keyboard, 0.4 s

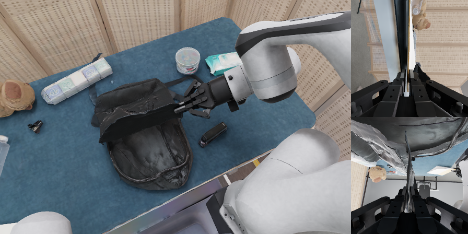R 8 585 345, -89 42 -18, 23 7 -97, 5. L -408 792 -99, -7 6 100, -1 -100 6, 6. Camera 805, -1 88 47, 100 1 0

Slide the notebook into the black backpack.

R> x5 L> a6 r88 w13 k1 e6 x5
